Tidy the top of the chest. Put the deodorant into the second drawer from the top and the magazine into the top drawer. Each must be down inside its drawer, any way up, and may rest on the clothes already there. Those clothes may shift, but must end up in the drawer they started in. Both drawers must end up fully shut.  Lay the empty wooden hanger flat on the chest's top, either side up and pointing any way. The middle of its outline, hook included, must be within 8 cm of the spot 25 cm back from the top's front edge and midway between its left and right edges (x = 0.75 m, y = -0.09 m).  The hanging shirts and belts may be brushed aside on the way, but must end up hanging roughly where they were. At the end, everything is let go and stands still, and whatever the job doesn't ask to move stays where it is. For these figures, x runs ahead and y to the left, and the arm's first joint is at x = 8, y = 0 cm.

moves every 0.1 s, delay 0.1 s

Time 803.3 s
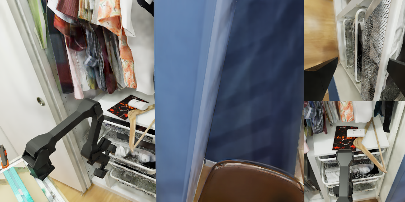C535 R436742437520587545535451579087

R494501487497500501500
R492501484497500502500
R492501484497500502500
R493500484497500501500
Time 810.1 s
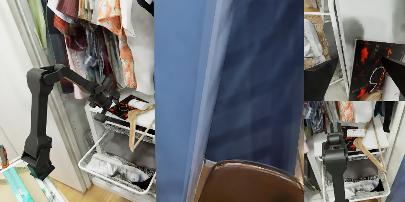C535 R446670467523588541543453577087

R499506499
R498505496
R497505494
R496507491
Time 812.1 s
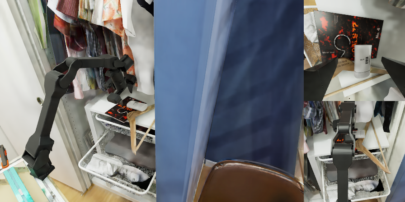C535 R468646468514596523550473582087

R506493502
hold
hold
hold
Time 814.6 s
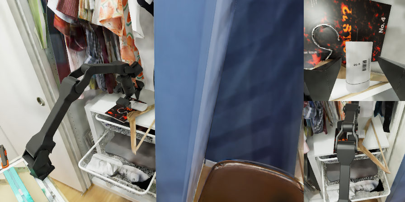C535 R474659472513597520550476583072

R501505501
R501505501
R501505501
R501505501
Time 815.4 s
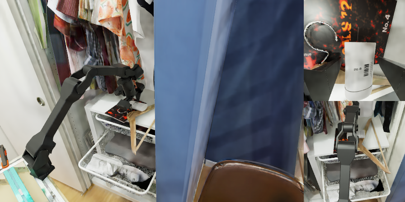C535 R475663473513597521549476583072

R500505501
R501503501
hold
hold
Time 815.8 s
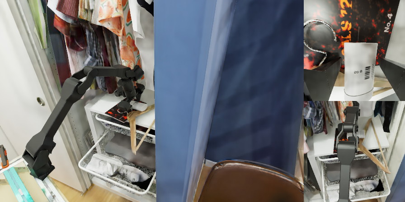C535 R475664473513597521549476584072

hold
hold
hold
hold
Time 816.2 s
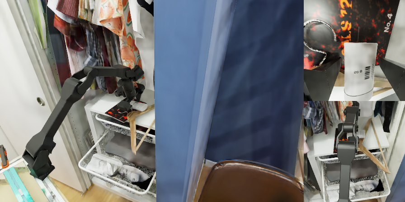C535 R475664473513597521549476584072

R500501499499500500463
R500500500500500500463
R500500500500500500478
R500499500500500500484
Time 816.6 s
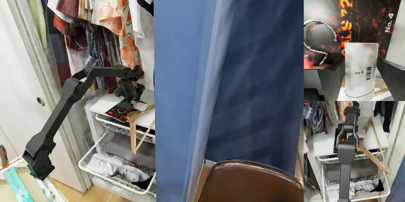C535 R475665473512597520549476584052

R500500500500500500485
R500499500500500500485
R494482489501499500490
R489466478502499499490
R484462467504498497490
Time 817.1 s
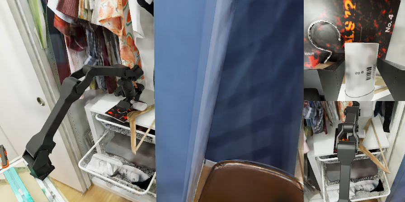C535 R474661470512597521549476584052

R481467460506498497490
R487484474504498498490
R496495491
hold
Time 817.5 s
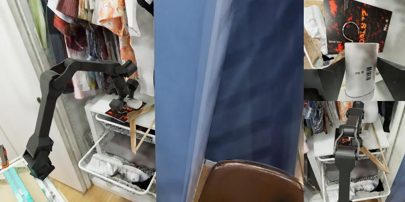C535 R469650459515595527546469583052

hold
hold
hold
hold
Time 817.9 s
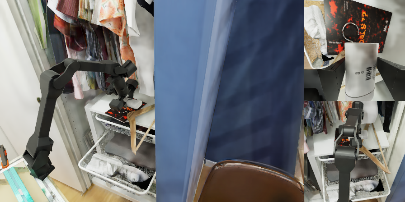C535 R469650459515595527546469583052

hold
hold
hold
hold
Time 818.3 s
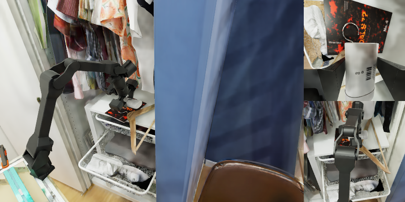C535 R469650459515595527546469583052

hold
hold
hold
R488488485
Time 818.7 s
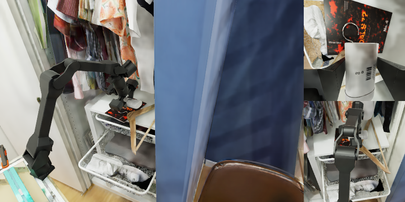C535 R469650459515595527546469583052

R475477471501501499490
R469471464502501499490
R469471463502501499490
R469472463502501499490
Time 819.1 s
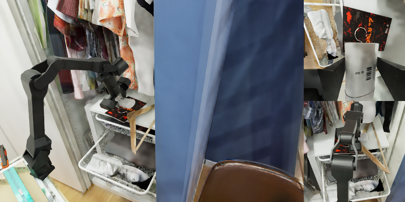C535 R460641448516594529546467583052

R469472463502501499490
R469472464502500499490
R469472464503500499490
R481483478
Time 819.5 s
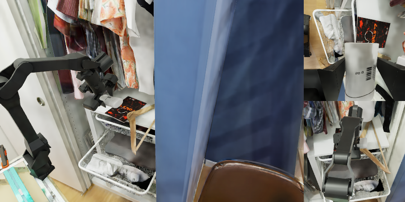C535 R448628433519593531546463581052

R493495492
hold
hold
hold
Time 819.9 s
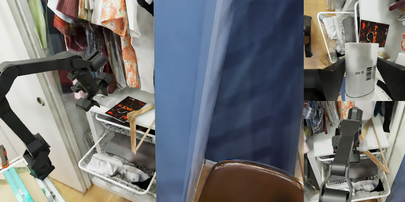C535 R445625429519593533546462580052

R501503502
R502510505
R502520508499500501490
R503531511498501502490
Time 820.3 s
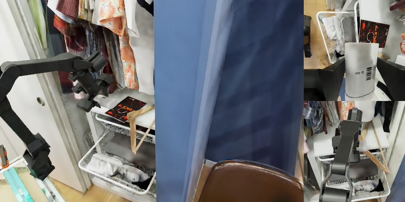C535 R446628430519593533546462580052

R503541513498501502490
R501549513498501502490
R497556512497500502490
R494561509497501502490
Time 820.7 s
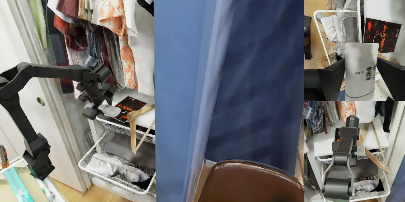C535 R446645435516594530547466581051

R490564505497501502490
R485565500497501503490
R481564494496501503490
R477560489496500502490
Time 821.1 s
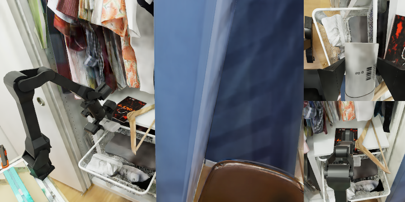C535 R441670436514596526549471582051

R475555484497501502490
R474551479497501502490
R474544476497501502490
R475536475497500501490
